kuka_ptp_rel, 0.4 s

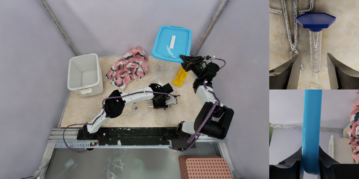R joints -19 79 47 39 -44 93, 409 -300 331, 91 41 8, 8 2 -100, 17. L joints -66 138 120 -53 9 26, 205 -171 43, -2 -35 -94, -100 6 -1, 45. Camera -108 -23 859, 48 3 -87, 0 -100 -3

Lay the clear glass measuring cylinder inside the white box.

R: GRIP(0.0)
L: PTP_REL {A1 -0.05, A2 0.32, A3 -0.19, A4 0.51, A5 -0.02, A6 -0.06}
L: GRIP(45.4)
